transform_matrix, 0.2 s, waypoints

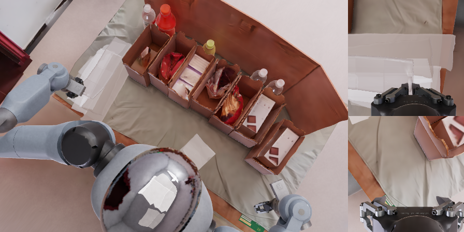R 231 -360 176, 1 0 -100, 87 -50 0, 103. L 99 560 91, 9 1 -100, -98 -20 -9, 8. Camera 71 -4 1472, 15 12 -98, 63 -78 0
right matrix: 0.499 0.867 0.006 0.231 0.867 -0.499 0.001 -0.360 0.004 0.004 -1.000 0.176; gripper: 0.103
left matrix: 0.203 -0.975 0.086 0.099 -0.979 -0.203 0.010 0.560 0.007 -0.087 -0.996 0.091; gripper: 0.008

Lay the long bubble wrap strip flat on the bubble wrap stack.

right matrix: 0.498 0.867 0.007 0.231 0.867 -0.498 0.001 -0.360 0.005 0.005 -1.000 0.176
left matrix: 0.210 -0.977 0.032 0.069 -0.978 -0.211 0.003 0.556 0.004 -0.032 -0.999 0.057; gripper: 0.000
